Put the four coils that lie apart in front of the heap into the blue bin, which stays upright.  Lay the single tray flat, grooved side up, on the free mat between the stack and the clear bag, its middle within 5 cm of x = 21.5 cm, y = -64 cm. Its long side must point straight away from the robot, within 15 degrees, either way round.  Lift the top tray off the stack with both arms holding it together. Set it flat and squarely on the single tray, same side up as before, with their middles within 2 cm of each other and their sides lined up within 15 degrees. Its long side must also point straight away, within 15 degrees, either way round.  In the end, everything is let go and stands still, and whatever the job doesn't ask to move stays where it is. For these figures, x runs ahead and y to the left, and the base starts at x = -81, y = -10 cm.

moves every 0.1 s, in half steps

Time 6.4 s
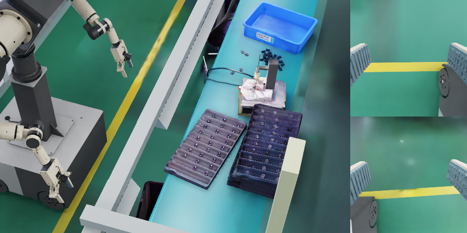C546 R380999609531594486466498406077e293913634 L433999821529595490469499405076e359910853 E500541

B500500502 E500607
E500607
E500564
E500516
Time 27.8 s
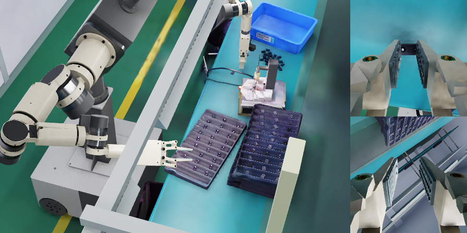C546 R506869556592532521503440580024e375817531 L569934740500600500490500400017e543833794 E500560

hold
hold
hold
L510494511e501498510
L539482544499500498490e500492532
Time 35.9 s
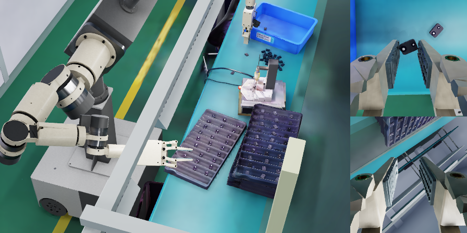C546 R506869556592532521503440580024e375817531 L579926781503600501466502406020e537829826 E500560

L575394616499498490490e467464561
L553404607498498492490e466470557
L527438571e478484536
L511476526e490494514
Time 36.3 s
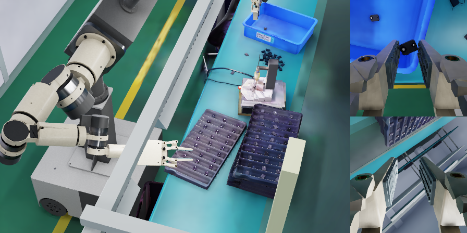C546 R506869556592532521502440580024e375817531 L589910800507600501467503406020e532824835 E500560

L503496503
hold
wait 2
L515530514497500499490e503516503
L545596555e509550503
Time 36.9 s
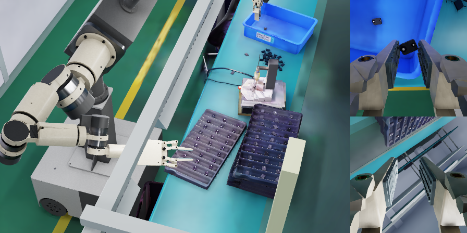C546 R506869556592532521502440580024e375817531 L592916803508600499466502406020e532826836 E500560

L558642601503500495490e513572502
L540618598506498494490e506558504
L511550547e503526501
L501510508
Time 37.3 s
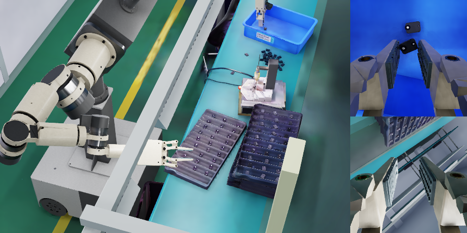C546 R506869556592532521502440580024e375817531 L599934817511599502467505406020e534835837 E500560

hold
hold
hold
L500500500498484501514
L500500500496470501512
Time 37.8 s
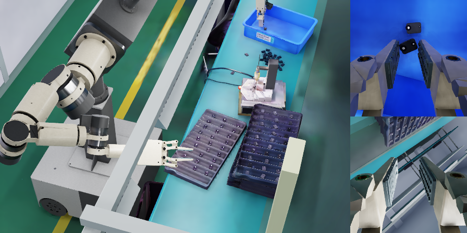C546 R506869556592532521502440580024e375817531 L599934817511599502472505404021e534835836 E500560

L500500500498482501510
hold
hold
hold
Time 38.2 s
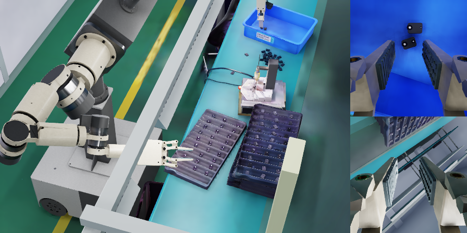C546 R506869556592532521502440580024e375817531 L599934817510599502480504402030e534835836 E500560

L498488488498496501500e500494500
L490452461496488501500e499476496
L480414437495482504500e498456492
L474396433495482504500e497450490
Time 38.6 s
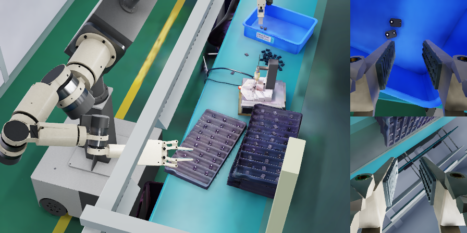C546 R506869556592532521502440580024e375817531 L595921808508600500490501400030e533829835 E500560

L474402445499484503500e494454494
L481434466500488500500e494468496
L493476485e497486499
L499496498
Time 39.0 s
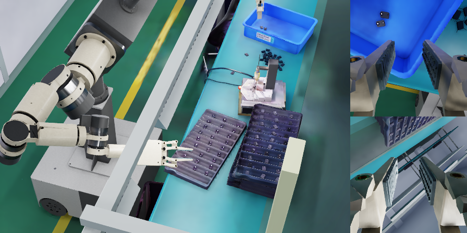C546 R506869556592532521502440580024e375817531 L592910802507600500497500400030e533823834 E500560

hold
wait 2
L499504496e503500495
L496512482501494502500e506502487
L494524462501488502500e514506477
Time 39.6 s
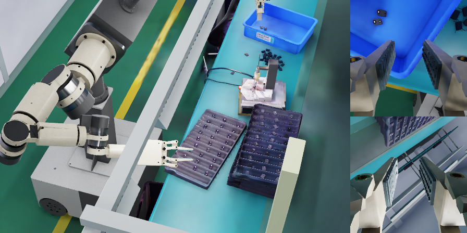C546 R506869556592532521502440580024e375817531 L592912799507600500501500400030e534824832 E500560

L489536445501484502500e517508469
L481544433501482502500e519512462
L474550424499480504500e520514458
L467554422499480504500e519516454
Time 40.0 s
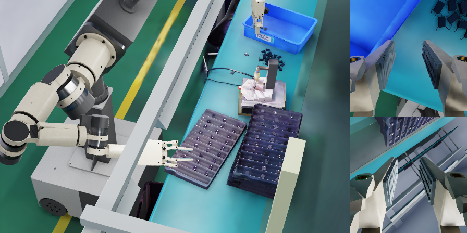C546 R506869556592532521502440580024e375817531 L587921784504600501516500401030e538826824 E500560

L461554424499480504500e518518457
L458550429497482505500e514520460
L460544439499484504500e512518465
L466534454499488504500e509514470
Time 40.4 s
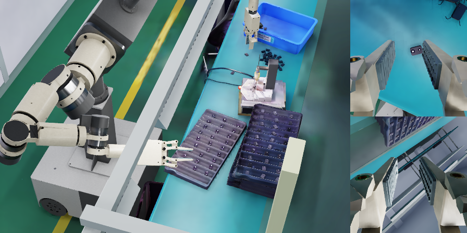C546 R506869556592532521502440580024e375817531 L579931770501600500529500404030e540830816 E500560

L479520473499494504500e505508482
L493508492e502504493
hold
hold
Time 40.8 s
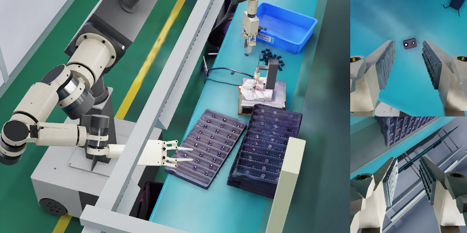C546 R506869556592532521502440580024e375817531 L577933768500600500531500405030e541831814 E500560

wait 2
L499510498500492500500
L499518498500486500500
L499520498500486500500
L499520498500488500500
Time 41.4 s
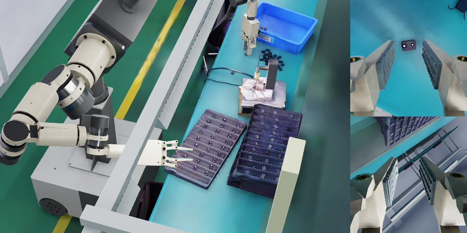C546 R506869556592532521502440580024e375817531 L577936767500600500540500408030e541832813 E500560

L500518500500490500500
L500514500500490500500
L500510500
L500510500
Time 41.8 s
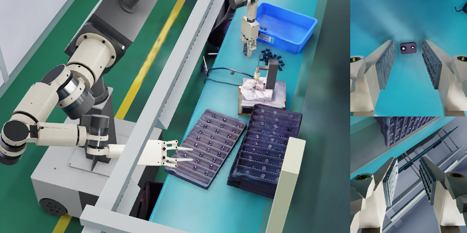C546 R506869556592532521502440580024e375817531 L577939767500600500544500410030e542833813 E500560

L500506500500500500470
L500502500500500500470
L500500500500500500481
L501500502500500500484
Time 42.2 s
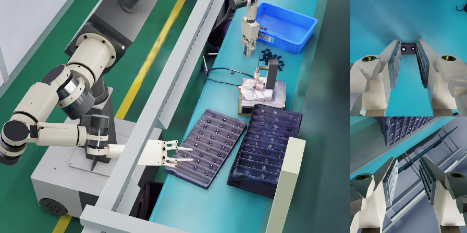C546 R506869556592532521502440580024e375817531 L577940767500600500544500410017e542834813 E500560

L501500502500500500484
L500500500500500500484
L500488500
L500476500
L500472500
L500472500
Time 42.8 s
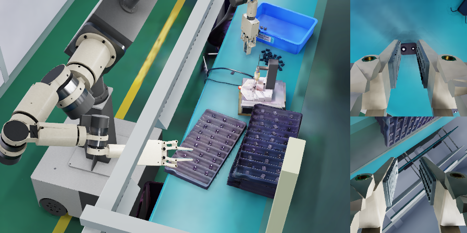C546 R506869556592532521502440580024e375817531 L577935767500600500544500410017e541832814 E500560

L502484499
L502496499
hold
hold
L516482516501500497490e497492509
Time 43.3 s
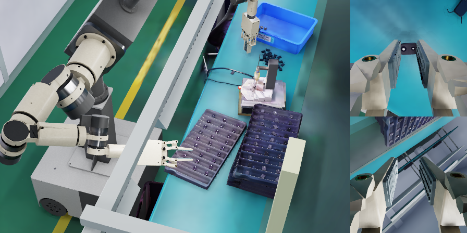C546 R506869556592532521502440580024e375817531 L578933768500600500544500410017e541830815 E500560

L551440561502500493490e490476533
L578398605501500491490e479460557
L574380625499498492490e471458566
L552390616498498492490e470464562
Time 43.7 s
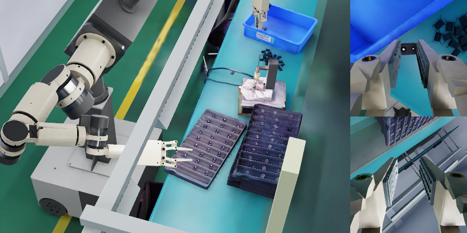C546 R506869556592532521503440580024e375817531 L592912790505600501544498410017e537823824 E500560

L527428575496498495490e478478543
L509472529e490492516
L503496503
L500500500
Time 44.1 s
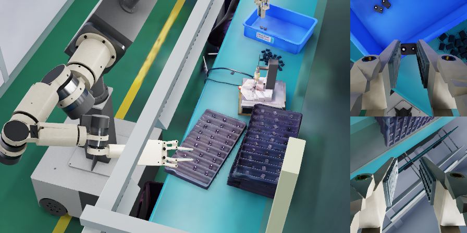C546 R506869556592532521502440580024e375817531 L594906797507600500545497411017e534821829 E500560

hold
hold
hold
L514534510e506518500
L536612541499500496490e514556504
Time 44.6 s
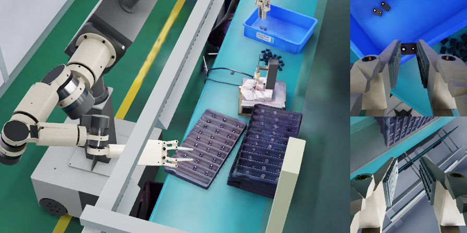C546 R506869556592532521502440580024e375817531 L597913799508600499544495410017e535824830 E500560

L540666573503500495490e512584511
L521634571505500496490e507570510
L502558533e502530506
L498512507
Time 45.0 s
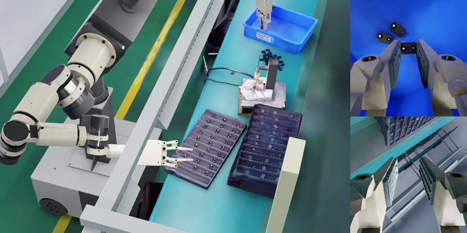C546 R506869556592532521502440580024e375817531 L601934809511599501544496410017e536835831 E500560

hold
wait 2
L500500500501516502514
L500500500503532501511
L500500500502518499508
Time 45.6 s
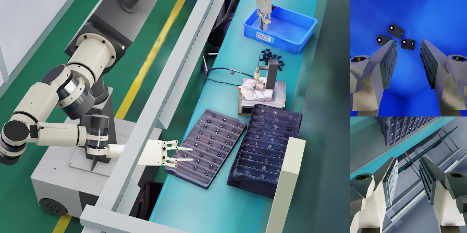C546 R506869556592532521502440580024e375817531 L601934809510599501532497405026e536835831 E500560

hold
hold
hold
L497474490501510502500e499486498
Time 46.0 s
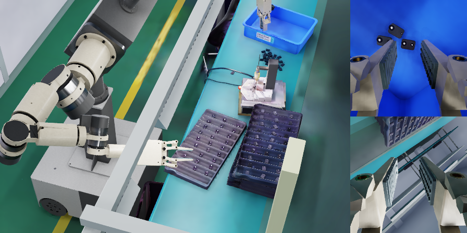C546 R506869556592532521502440580024e375817531 L601934809510599501531497405027e536835831 E500560

L488414475501532504500e497456497
L480372464504546505500e491436497
L483394474503538503500e492450496
L494454487500516500500e496478499
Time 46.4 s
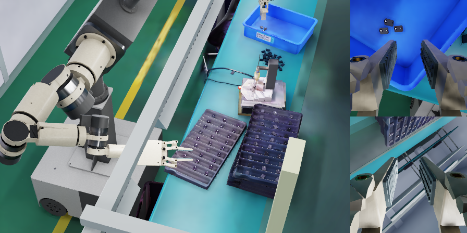C546 R506869556592532521503440580024e375817531 L597913803507600500504500400027e535825830 E500560

L499492498
hold
hold
hold
L500504479500504500500e505500488
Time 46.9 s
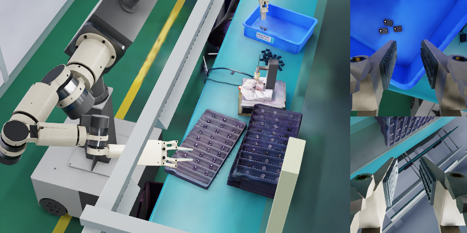C546 R506869556592532521502440580024e375817531 L597912803507600500503500400027e535825829 E500560

L490514423502516499500e515498462
L471530358504530501500e525498429
L440546313505542503500e530500402
L402560292503548503500e525506389
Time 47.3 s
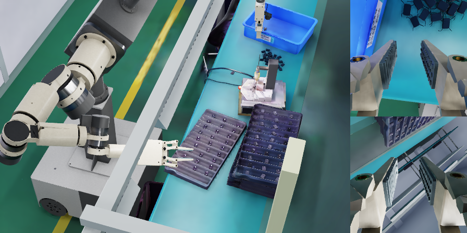C546 R507869556592532522502440580024e376817531 L587920770507600501479502402027e539825814 E500560

L369568300502548508500e518512385
L353566331501544510500e509516390
L366552375499536509500e502516413
L411532432500522506500e498510448
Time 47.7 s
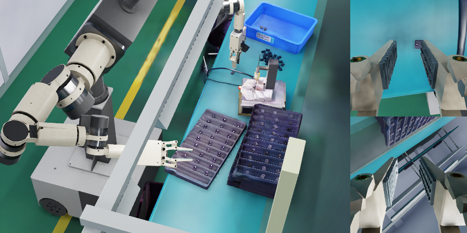C546 R506869556592532521503440580024e375817531 L560932738501600500452500413027e542827794 E500560

L465512478501508504500e499506477
L494502496
hold
hold
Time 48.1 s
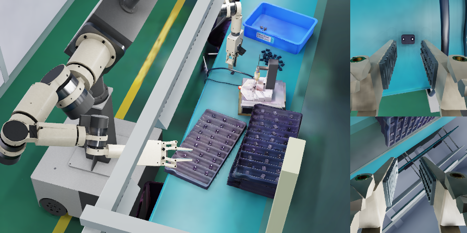C546 R506869556592532521503440580024e375817531 L557933736500600500450500413027e542828792 E500560

hold
L498510501
L500520500
L501522502
L499518503
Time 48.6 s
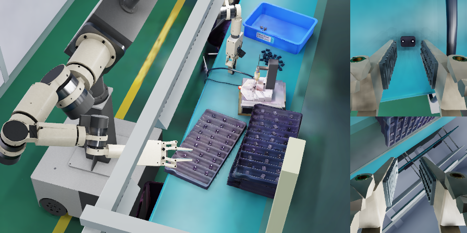C546 R506869556592532521503440580024e375817531 L557937736500600500450500414027e542830791 E500560

L499516503
L500514500
L500510500
L500510500
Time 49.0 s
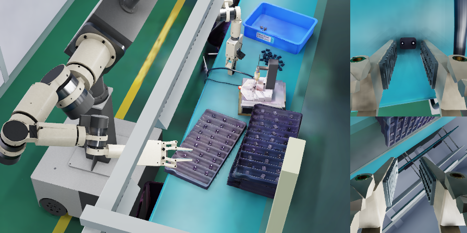C546 R506869556592532521503440580024e375817531 L557939736500600500450500414027e542831791 E500560

L500506500500500500474
L501502502500500500474
L501500502500500500485
L500500500500500500485
L500500500500500500485
L501488502
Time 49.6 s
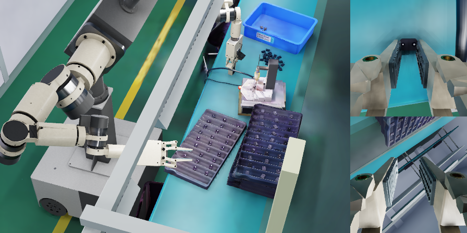C546 R506869556592532521503440580024e375817531 L557939736500600500450500414017e542831791 E500560

L501476502
L500472500
L499472498
L499484498
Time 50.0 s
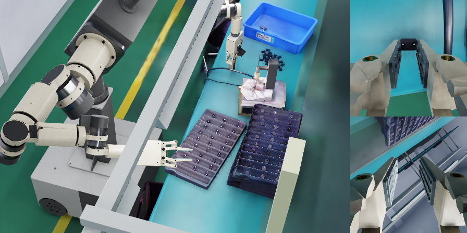C546 R506869556592532521503440580024e375817531 L557934736500600500450500414017e542829792 E500560

L500496500
hold
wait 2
L511496509e500498506
L540486533501498496490e500494525
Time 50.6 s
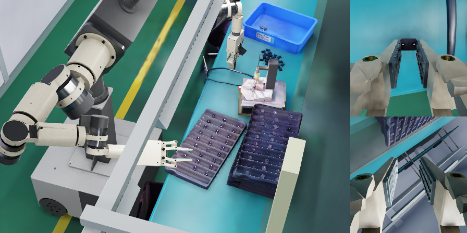C546 R506869556592532521503440580024e375817531 L560933738500600500450500414017e542828794 E500560

L573474564500496494490e501492550
L597466597500496494490e498490572
L606460625502496493490e494490586
L600456646502496493490e487492595
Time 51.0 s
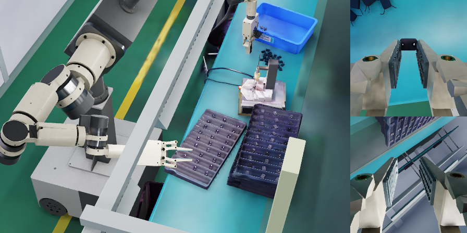C546 R506869556592532521503440580024e375817531 L580925761505600501451504413017e541826809 E500560

L585458659500494494490e480494601
L565464662499494496490e475498597
L544472654e473502586
L526480632498496501490e473506572
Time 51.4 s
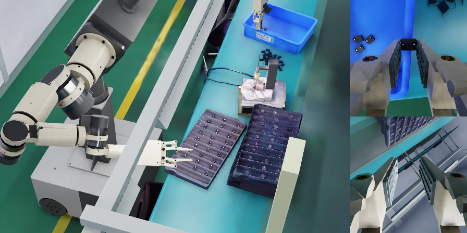C546 R506869556592532521503440580024e375817531 L592919791508600501453505412017e537826827 E500560

L513488599e477506552
L504494558e486504530
L500498521e495502510
hold
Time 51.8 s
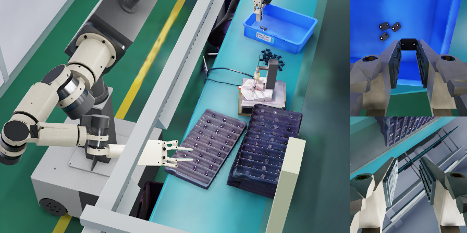C546 R506869556592532521502440580024e375817531 L593917805507600501455504411017e533827835 E500560

hold
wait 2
L514520517498498501490e504512499
L539568557497494499490e510538497
L550600595503492495490e511556496
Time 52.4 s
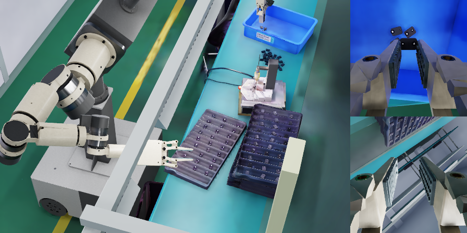C546 R506869556592532521502440580024e375817531 L600927814509600500457504410017e534831834 E500560

L534580588504494494490e506546500
L511534541e503520501
L501506508
hold
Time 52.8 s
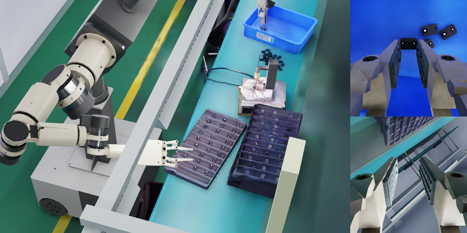C546 R506869556592532521502440580024e375817531 L602934822511599501459506409017e535836835 E500560

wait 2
L499500498500490500514
L499500498498480501509
L500500500498488501507
hold
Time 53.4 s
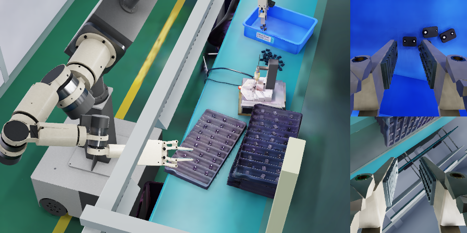C546 R506869556592532521502440580024e375817531 L602934822510599501467505406025e535836834 E500560

hold
hold
hold
L490482474499500503500e499488503
L464436427497500505500e492462507
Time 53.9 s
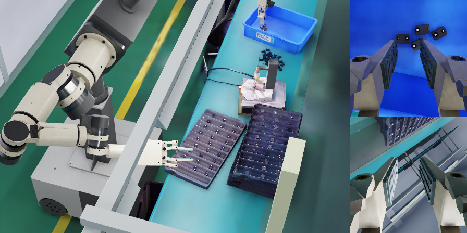C546 R506869556592532521502440580024e375817531 L599930817508600501467504406025e535834834 E500560

L447402406497500505500e485442511
L457416432e487454511
L483462474e494480506
L499492496
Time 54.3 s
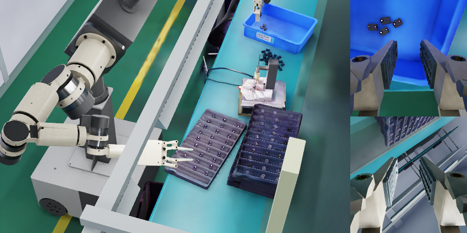C546 R506869556592532521502440580024e375817531 L593917806507600500467502406025e533826836 E500560

hold
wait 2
R501502502e502498499
R504508505499496504500e512492498
R508518512499492511500e528482497
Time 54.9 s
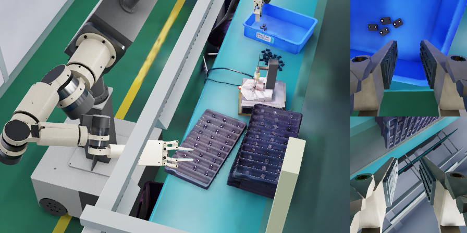C546 R507871557591535523502440580024e378816531 L593917806507600500467502406025e533826836 E500560

R514528518499490517500e545472496
R517538526499486521500e559466496
R518544530498484526500e572466496
R521554533498484532500e586464500
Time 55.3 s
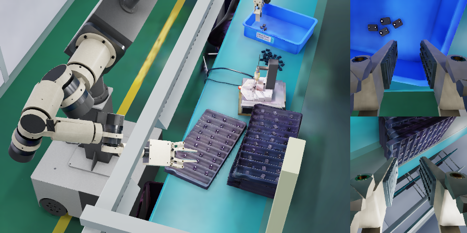C546 R510878562582548531504441581024e389809530 L593917806507600500467502406025e533826836 E500560

R521560538495484535500e598466504
R520566542493484538500e608472509
R521570546492486540500e619478516
R520572550491488543500e626486525
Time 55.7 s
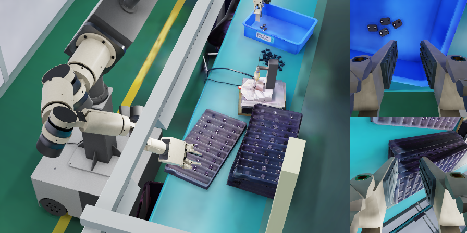C546 R514894571557574536514448585024e415803533 L593917806507600500467502406025e533826836 E500560

R519574553489490544500e629494534
R520572556488494540500e630504544
R520570561485496538500e627514554
R517568566485500537500e623524561
